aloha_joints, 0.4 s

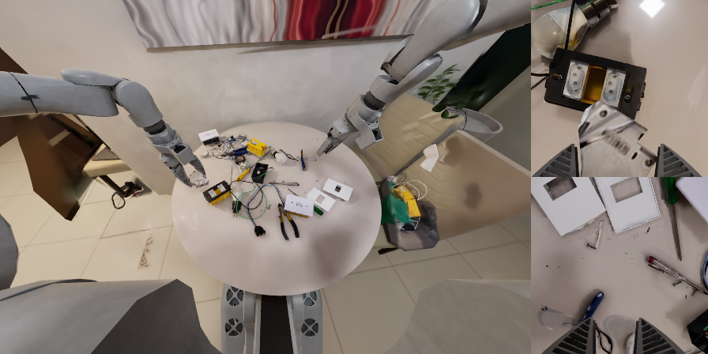R joints 91 -48 -154 -108 -52 44 6, 518 -213 210, 25 22 -94, -46 88 8, 33. L joints -77 75 144 -109 -4 -10 -66, 439 323 136, 1 -11 -99, -79 61 -8, 65. Base. Head 0 51. Camera 46 25 625, 63 0 -78, 0 -100 -1
[-1.345, 1.312, 2.519, -1.903, -0.075, -0.171, -1.154, 0.54, 1.597, -0.841, -2.680, -1.878, -0.900, 0.776, 0.100, 0.28, 0.000, 0.000, 0.000, 0.000, 0.891]

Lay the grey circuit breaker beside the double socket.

[-1.381, 1.300, 2.652, -1.892, 0.076, -0.528, -1.100, 0.20, 1.597, -0.841, -2.680, -1.878, -0.900, 0.776, 0.100, 0.29, 0.000, 0.000, 0.000, 0.000, 0.891]
